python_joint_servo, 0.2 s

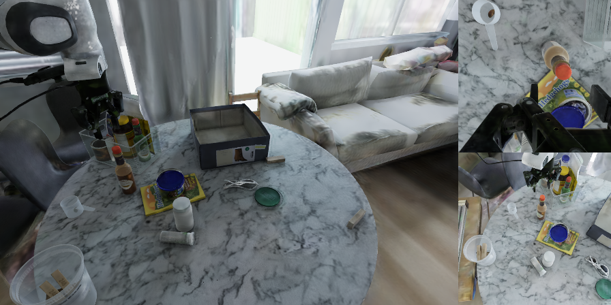R joints -6 -5 15 -129 3 125 85, 502 93 241, -1 3 -100, 98 20 0, 60. Camera 237 -516 577, 66 47 -58, 58 -81 0
arm.servo_j([-0.098, -0.092, 0.266, -2.249, 0.054, 2.183, 1.490])
arm.gripper.move(0.060)

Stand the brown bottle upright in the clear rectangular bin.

arm.servo_j([-0.091, -0.073, 0.279, -2.225, 0.014, 2.180, 1.533])
